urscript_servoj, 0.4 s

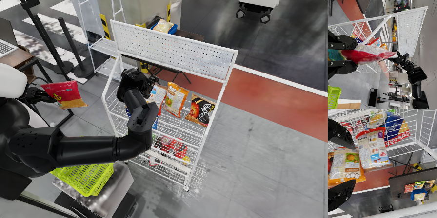R joints -91 -58 92 -112 -24 59 24, 617 -251 267, 66 8 -75, 75 -19 63, 80. L joints 44 26 31 -136 30 11 -59, 303 191 272, 53 -83 -18, -84 -53 -3, 16. Camera -28 -662 1043, 54 29 -79, 47 -88 0
servoj([-1.5887, -1.0038, 1.5984, -1.9603, -0.4257, 1.0250, 0.4123]) # right
rq_move(46) # right
servoj([0.7643, 0.4567, 0.5340, -2.3784, 0.5252, 0.1857, -1.0251]) # left
rq_move(214) # left

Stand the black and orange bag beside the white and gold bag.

servoj([-1.3908, -1.1567, 1.3365, -2.0667, -0.7829, 1.0958, 0.0479]) # right
rq_move(119) # right
rq_move(255) # left
